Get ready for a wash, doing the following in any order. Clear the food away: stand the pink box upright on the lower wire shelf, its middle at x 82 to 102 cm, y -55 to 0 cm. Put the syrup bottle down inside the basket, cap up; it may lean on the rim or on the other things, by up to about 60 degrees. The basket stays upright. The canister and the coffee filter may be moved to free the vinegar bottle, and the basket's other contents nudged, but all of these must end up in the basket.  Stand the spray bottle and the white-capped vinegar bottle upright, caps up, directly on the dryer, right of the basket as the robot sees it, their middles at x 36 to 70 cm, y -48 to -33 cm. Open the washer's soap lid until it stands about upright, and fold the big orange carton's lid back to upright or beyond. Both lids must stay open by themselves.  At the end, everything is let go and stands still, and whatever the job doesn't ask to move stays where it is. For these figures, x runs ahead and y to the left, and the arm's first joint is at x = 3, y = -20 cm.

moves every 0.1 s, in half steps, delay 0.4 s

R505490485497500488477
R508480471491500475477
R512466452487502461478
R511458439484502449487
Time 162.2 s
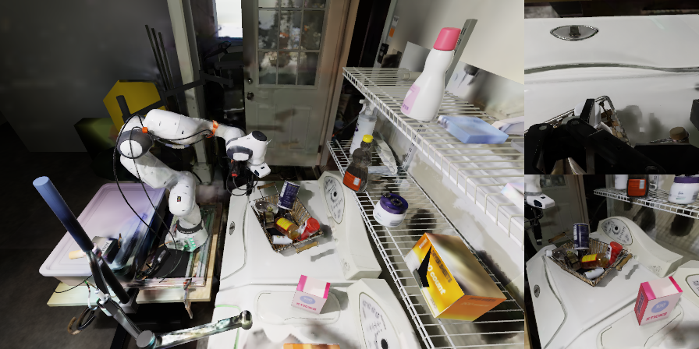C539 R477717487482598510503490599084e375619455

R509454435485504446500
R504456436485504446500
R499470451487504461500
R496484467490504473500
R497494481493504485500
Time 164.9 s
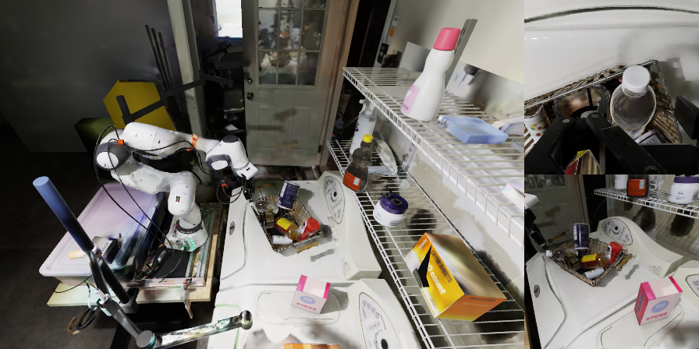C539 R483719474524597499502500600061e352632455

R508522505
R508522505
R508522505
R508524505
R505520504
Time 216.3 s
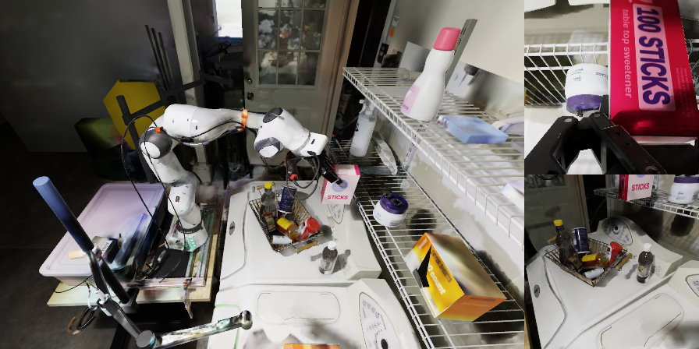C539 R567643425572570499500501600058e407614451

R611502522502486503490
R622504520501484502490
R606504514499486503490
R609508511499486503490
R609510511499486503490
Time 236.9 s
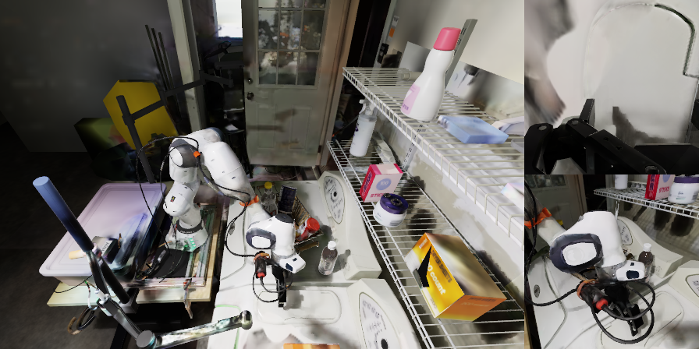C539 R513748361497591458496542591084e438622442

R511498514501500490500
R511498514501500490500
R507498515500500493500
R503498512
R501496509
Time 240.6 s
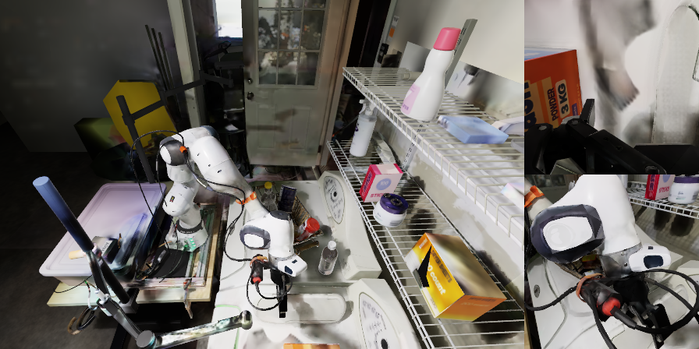C539 R513727342503588453500547588084e431620441

R514504463
R515504464
R514504465
R514506470
R514506477
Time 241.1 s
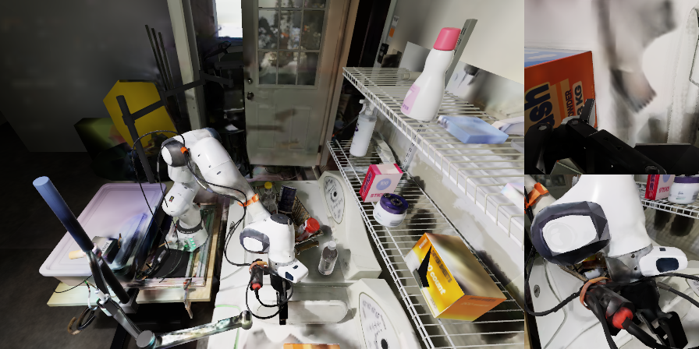C539 R513725337502588453499547588084e433621440

R514508481
R514508484
R515508486
R515508486
R513508487
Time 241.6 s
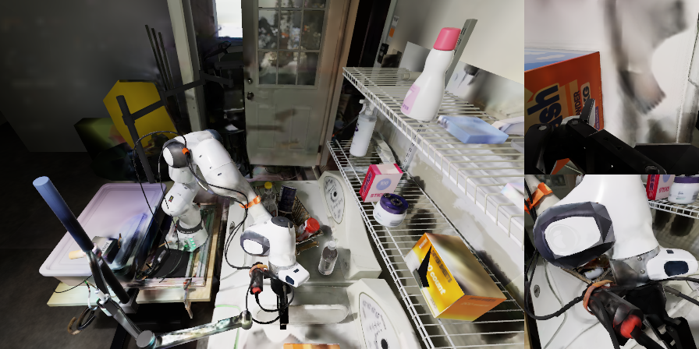C539 R513724334502588453499547588084e434621439

R511506491
R506504494
hold
hold
R497498502
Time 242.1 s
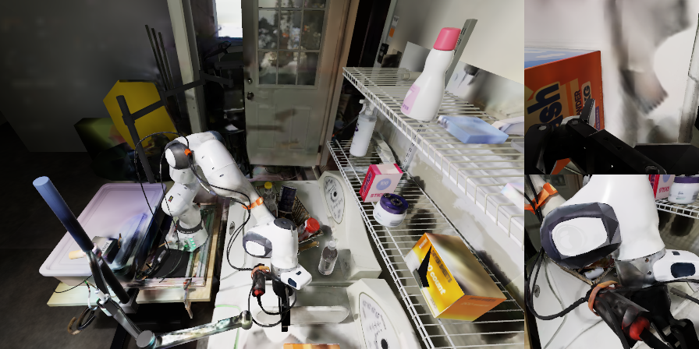C539 R514725332500589454499546589084e436622438

R497498502
R497498502
R497498502
R497498502
R497498502
R497498502
R497498502
R498498504
R498498504
R498466520499500498500
R498434534
R497414537494512487460
R497408537491524478460
R494426528488534470460
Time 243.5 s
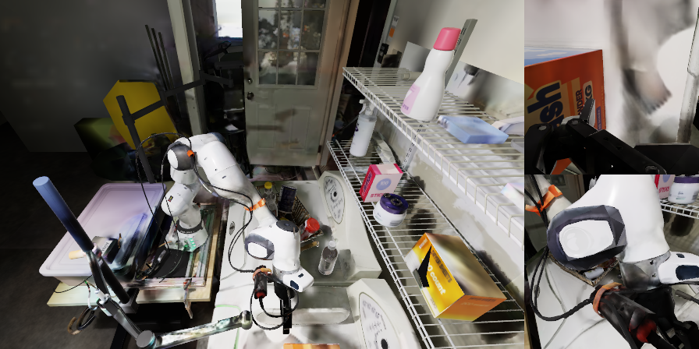C539 R515725331500588453499547588084e437623438

R490448521487538468460
R489466512486540466460
R494474509485542465460
R500476504484540460460
R505476504484538460462
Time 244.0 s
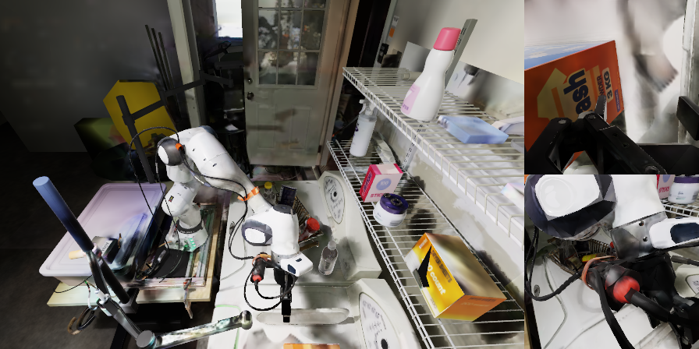C539 R516711334504586450510550586065e430619440

R505476504483538459471
R506476506483538459479
R508474505485538457488
R509474506486536459500
R508474505486536459500
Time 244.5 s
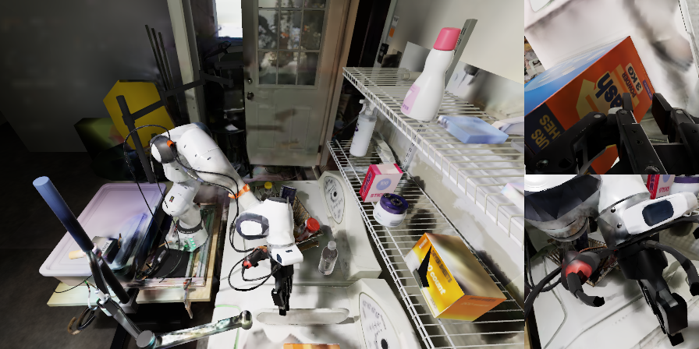C539 R514703332506579439544552573017e423617442

R507474503484536460500
R505476504484538460500
R503476505485538462500
R503474505485538462500
R505470504484540463500
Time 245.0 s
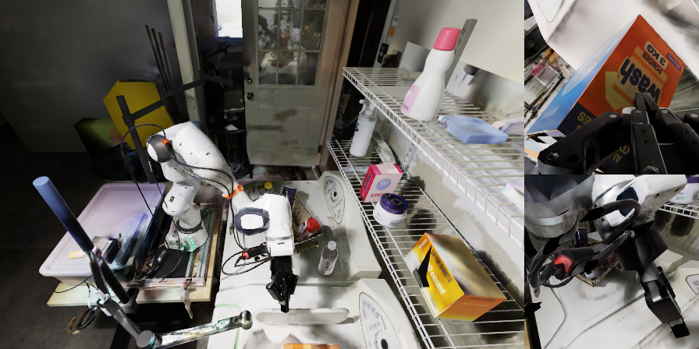C539 R514696330508571430572545553000e420616443

R507468503484540463500
R508466502482540464500
R511466495481538462500
R511466491481538462500
R513470475482538464500
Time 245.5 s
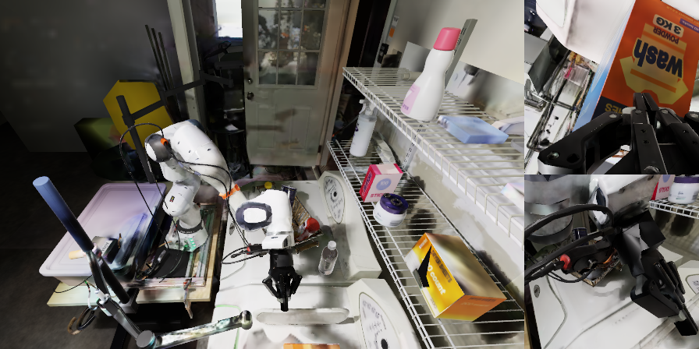C539 R513691329505563422591529529000e418616443

R514474463481536467500
R520488449485526476500
R526502443487516487500
R525514442490510492500
R525516453492506495500
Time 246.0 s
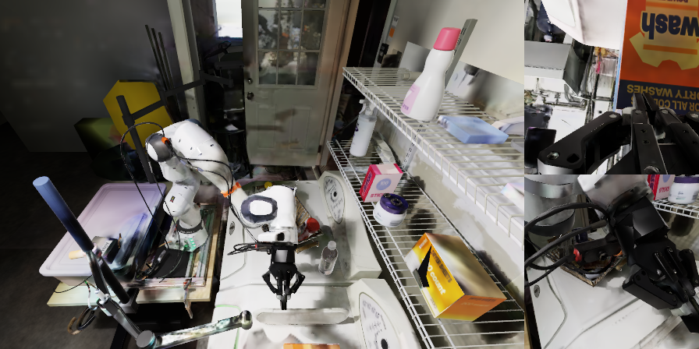C539 R511684327498555417600508504000e419616444

R526516460495502496500
R531516466
R530516469
R528518470
R527518471
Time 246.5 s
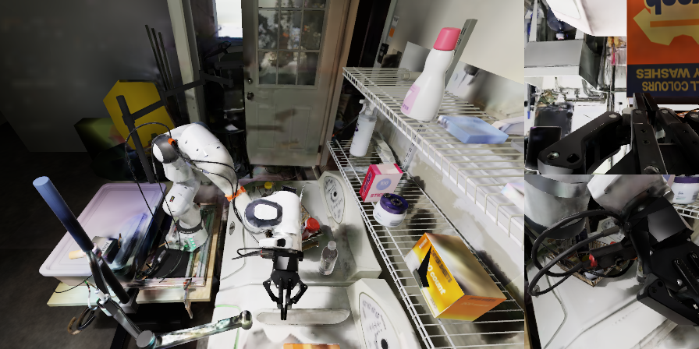C539 R511682319493551414600501492000e425617442

R527518471
R528518473
R527516478
R526514486
R527514490
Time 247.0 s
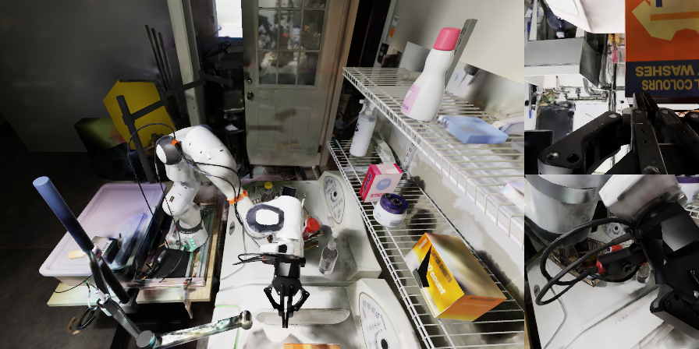C539 R512683315492551414600501491000e428619441

R526512493
R525514494
R523514492
R519512493
R514508496
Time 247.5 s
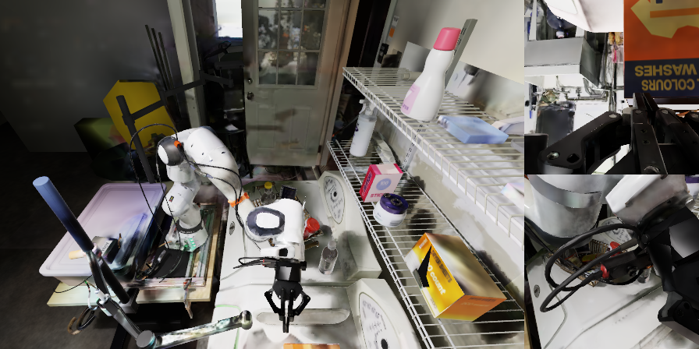C539 R512684312492550414600500491000e430619440

R508504497
R506500501
R501498502
R498496504
R498498504
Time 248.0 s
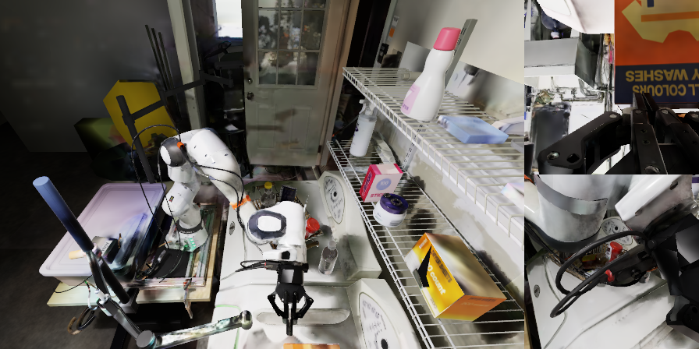C539 R515685311494550414600500493000e432620440

R498498504
R498500504
R498500504
R496500505
R495500503
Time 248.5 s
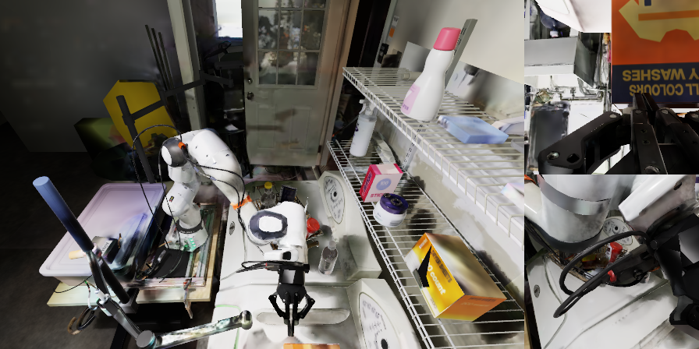C539 R516685311494550414600500493000e433621440

R495500503
R496496490
R496492479500504500500
R500488467
R505484456
R510476449
R515470445
R527458450
R539448457
R554434466
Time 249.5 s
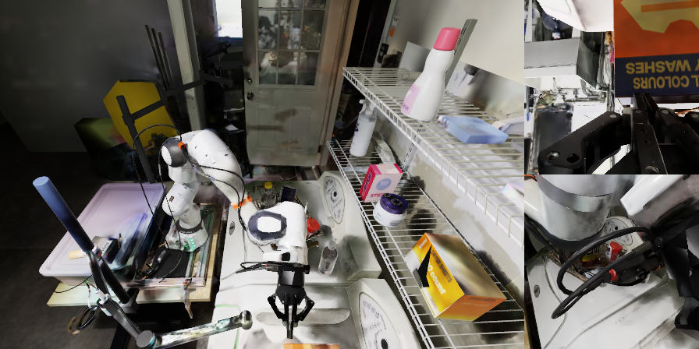C539 R514683309493551414600498491000e433621439

R563424472
R575420481496494505500
R586422486497488507500
R591436487497482507500
R594450488499480506500
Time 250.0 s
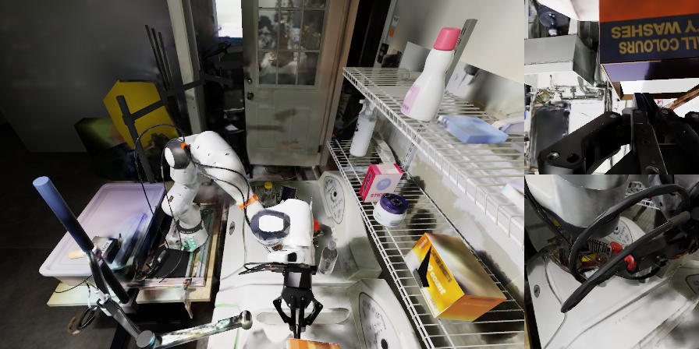C539 R519674304495551414600498492000e437623437

R577470484499484506500
R584484482498482504500
R591492483498478504500
R594502483498478504500
R591508483497478502500
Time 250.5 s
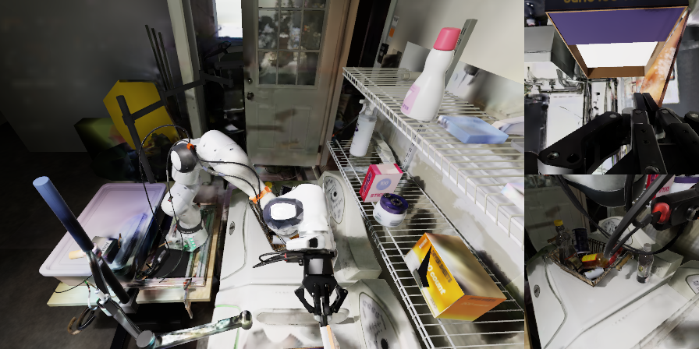C539 R534660305503551414600498502000e442626436

R562510504497484502500
R532510525497490502500
R503506550498494501540
R484500572498496501540
R474502567500498500540
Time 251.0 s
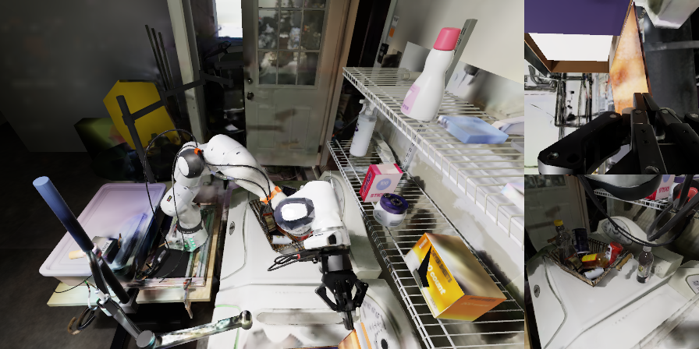C539 R548658306513551415599499514000e446629434

R457502574503500501540
R448502575503502501540
R444504576502504503540
R448506571502504503540
R452506563501504502540
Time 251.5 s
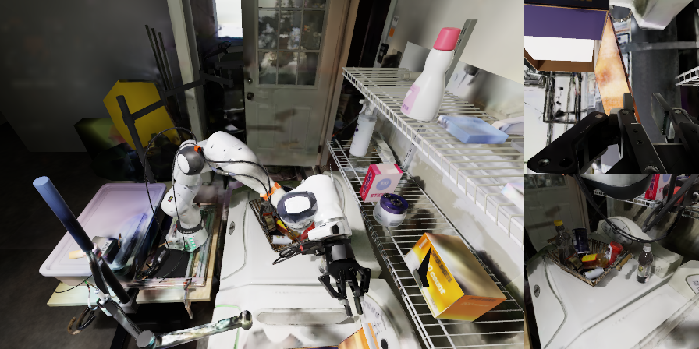C539 R552658314517549415598499519023e445627437

R458506553501504502533
R461506543501504502525
R467506538501504502516
R470504531499504503508
R473504529
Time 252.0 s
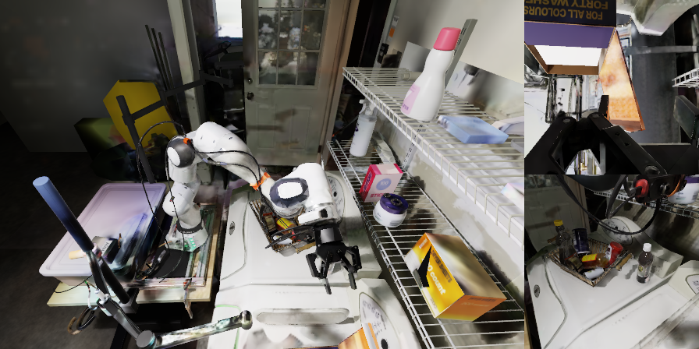C539 R547656326517550415598499519064e436621442

R475502528
R477502527
R480502525
R481502519
R482502513
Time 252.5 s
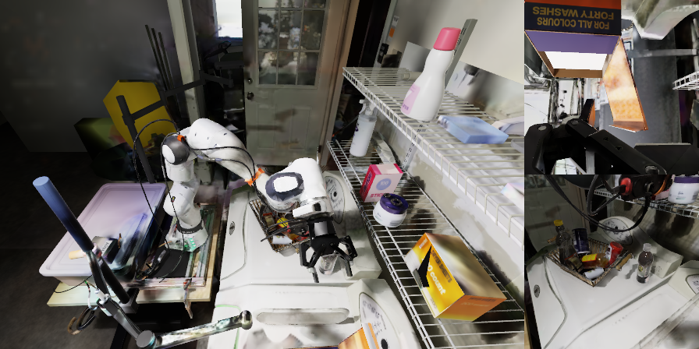C539 R544656330517550415598499519084e431619444

R485502510
R486500509
R486500509
R488500507
R492500505
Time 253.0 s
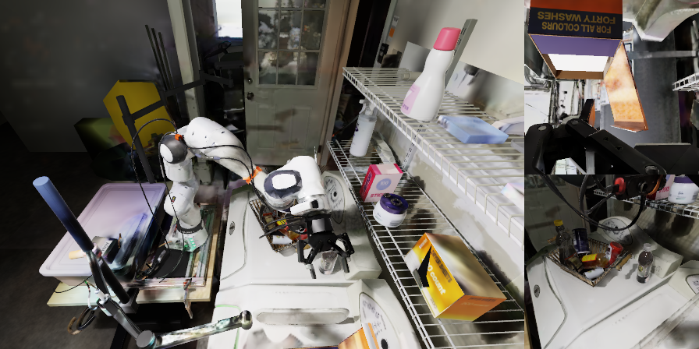C539 R542656333517551415598499519084e428618445

R496500500
hold
hold
hold
hold
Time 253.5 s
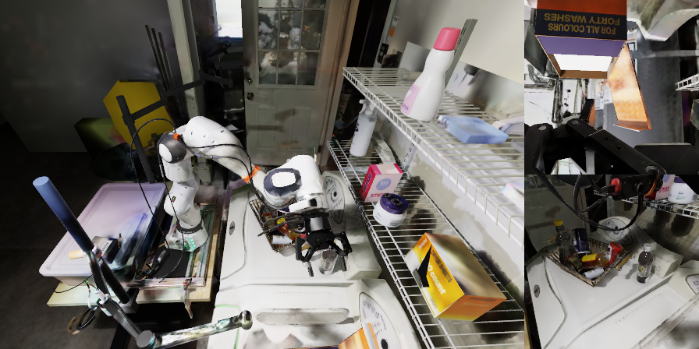C539 R541656334515550415598500517084e427618445

hold
hold
hold
hold
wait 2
R498496527499498498483
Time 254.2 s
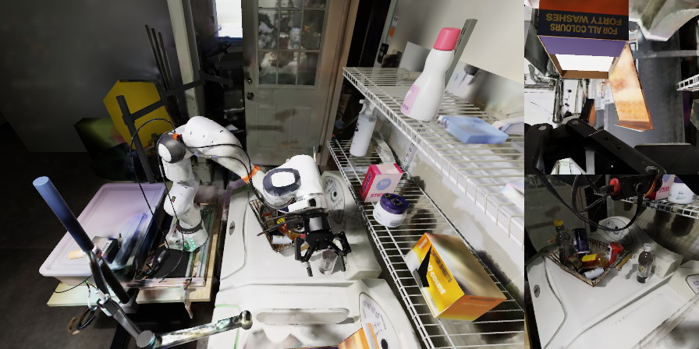C539 R540657334515550415599500517084e426617445

R494490558499496498483
R492490566502496499485
R491484584502490499494
R494478591502486499500
R497476599501484497500
R493482583502488499500
R496482583502486499500
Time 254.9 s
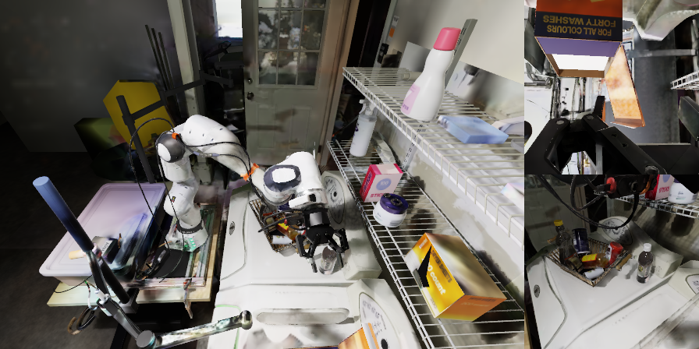C539 R542655340517549415598500519067e424617446

R500482585502484499500
R504480592500482500500
R502484574500484500500
R502482577500484500500
R504482581500484500500
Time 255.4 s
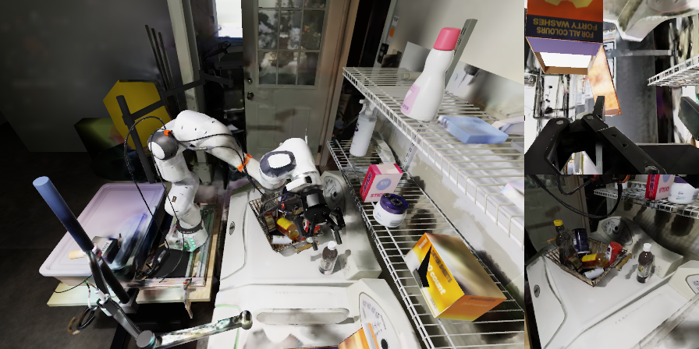C539 R544651354525549416596499528067e416615449

R507478590500480500500
R503484576499484503500
R503482576499482503500
R504480578499482503500
R508478587499480503500
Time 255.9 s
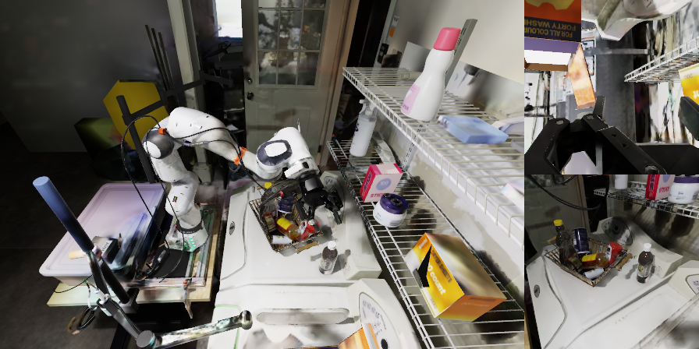C539 R547646369534547419593497538067e410614450

R504482573499482503500
R505484575499482503500
R504482578499480503500
R508480587499478503500
R506484572499482503500
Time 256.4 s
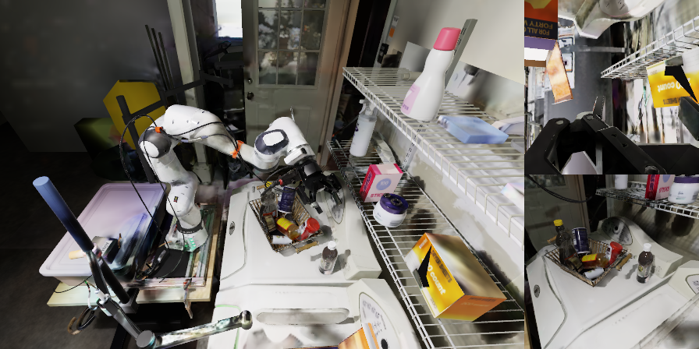C539 R550642382542546422589496546067e406614451

R508484576501480502500
R510484579502480503500
R514482589502478503500
R511488573502480503500
R513486577502480503500
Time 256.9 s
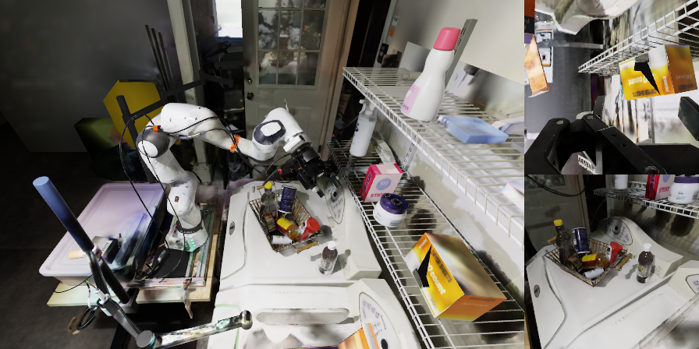C539 R553637397551544426583497556067e402614452

R514484579502478503500
R517480591503476501500
R515482576503480501500
R516480577503478501500
R520478580503478501500
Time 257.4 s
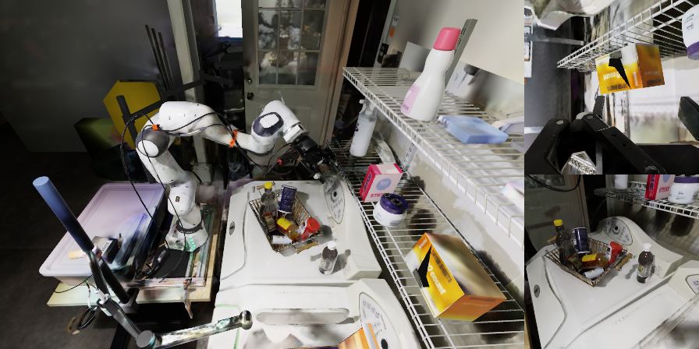C539 R556633411558543431577497564067e400614453

R523474589503474501500
R520478573503480501500
R522476576501478502500
R524474579501478502500
R526470590501476502500
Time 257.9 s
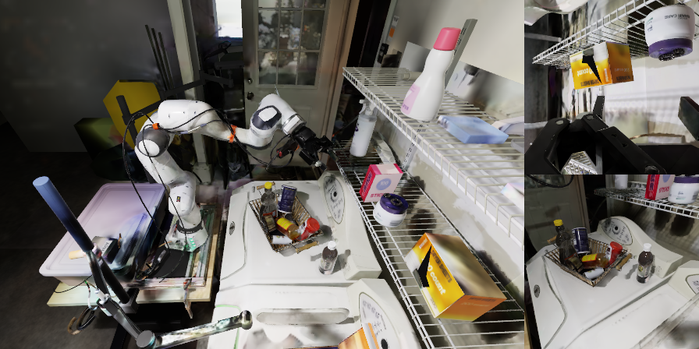C539 R558629425566542437570497572067e399614453

R524474575503480501500
R528474577503478501500
R531474580501478502500
R535472589501476502500
R533476574501480502500
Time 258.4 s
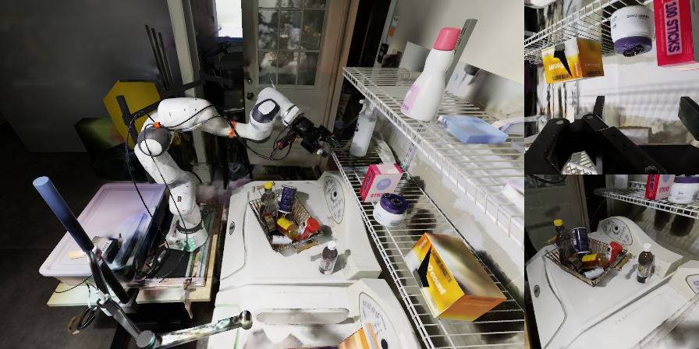C539 R561625440573541445561497579067e399614454

R536476579501478502500
R538474582501478502500
R540470593501476502500
R535476577501480502500
R539476580501478502500
